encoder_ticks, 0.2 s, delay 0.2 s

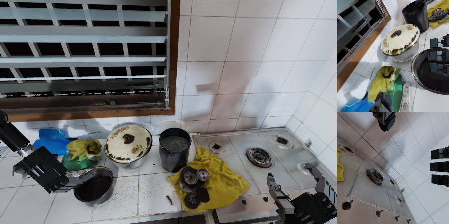R joints 96 -72 -122 -48 85 -126 -8, 391 -468 225, 94 1 -35, -2 100 -4, 114, tips -112 -40 144, -162 -174 131, -137 -196 130, -110 -215 122. L joints -90 -36 -128 100 -93 -136 -33, 457 443 220, 92 0 -39, -12 -95 -28, 114, tips -112 41 144, -162 176 129, -136 196 130, -109 216 121. Torso joints 137. Base. Camera 39 2 823, 79 0 -61, 1 -100 1
3137,1225,656,1499,3019,617,1954,114,-112,-40,144,-162,-174,131,-137,-196,130,-110,-215,122,1029,1636,588,3186,985,506,1668,114,-112,41,144,-162,176,129,-136,196,130,-109,216,121,137,0,0,2048

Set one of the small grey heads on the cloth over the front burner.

3137,1225,656,1499,3019,617,1954,114,-112,-40,144,-162,-174,131,-137,-196,131,-110,-215,123,1029,1636,588,3186,985,506,1668,114,-112,41,144,-162,175,129,-135,196,130,-110,216,121,137,11,6,2046
